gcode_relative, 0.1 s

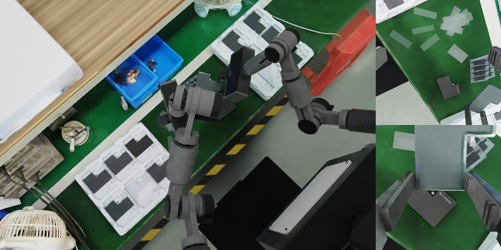R 482 -154 145, 30 24 -92, 57 -82 -2, 43. L 469 61 259, 10 -3 -99, 90 -43 10, 86. Camera 268 208 1187, 18 -17 -97, -70 -72 0

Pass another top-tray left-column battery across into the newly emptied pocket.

T1 G91 G1 X-4.3 Y10.3 Z6.1 A-0.2 B-0.4 C1.9 S31.5
T2 G91 G1 X0.0 Y0.0 Z0.0 A0.0 B0.0 C0.0 S86.2
